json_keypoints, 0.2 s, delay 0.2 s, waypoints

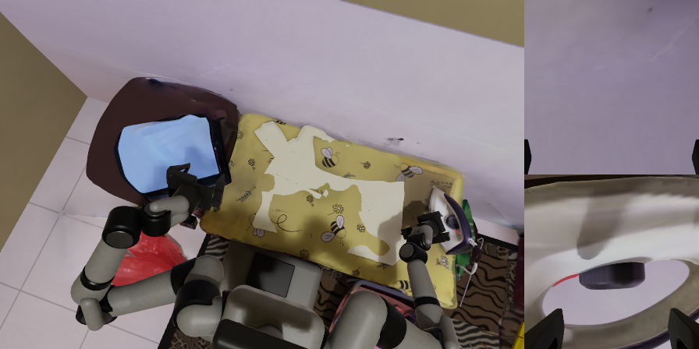R 460 -519 89, 48 -71 -52, 84 55 3, 57. L 275 264 465, 78 4 -62, -3 100 2, 89. Camera 119 58 1181, 27 9 -96, 33 -94 0
{"right": {"points": [402.8, -434.5, 151.7, 428.1, -540.3, 88.1, 492.6, -498.4, 90.4]}, "left": {"points": [181.2, 259.9, 539.5, 273.1, 318.7, 465.5, 276.6, 209.8, 463.6]}}

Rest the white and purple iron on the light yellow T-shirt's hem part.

{"right": {"points": [405.5, -432.3, 185.9, 424.1, -525.8, 103.6, 492.6, -497.6, 122.7]}}
